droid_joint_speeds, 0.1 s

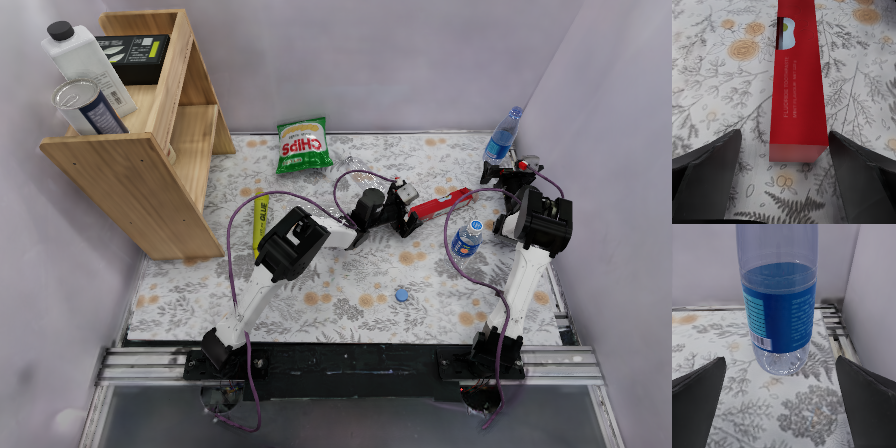R joints -22 144 71 83 -21 4, 577 -469 66, 99 -1 15, -1 -100 0, 89. L joints -45 142 88 42 22 4, 418 -189 37, 39 -90 -20, -92 -40 0, 75. Camera -167 29 961, 51 1 -86, 0 -100 -1

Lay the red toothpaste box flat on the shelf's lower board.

[0.00, 0.00, 0.00, 0.00, 0.00, 0.00, 0.02, -0.05, 0.28, 0.49, -0.15, -0.03, 0.01, 0.19]
